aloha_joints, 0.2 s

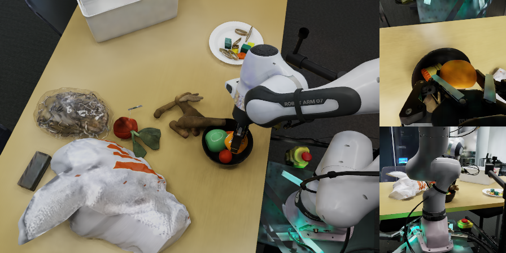R joints -8 -36 -26 -165 1 126 -26, 276 -101 106, 2 31 -95, 7 95 31, 73. Camera 297 360 1074, 13 -44 -89, -96 -26 -1
[-0.132, -0.626, -0.461, -2.883, 0.019, 2.196, -0.458, 0.88]

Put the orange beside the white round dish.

[-0.176, -0.712, -0.402, -2.831, -0.017, 2.077, -0.386, 0.40]
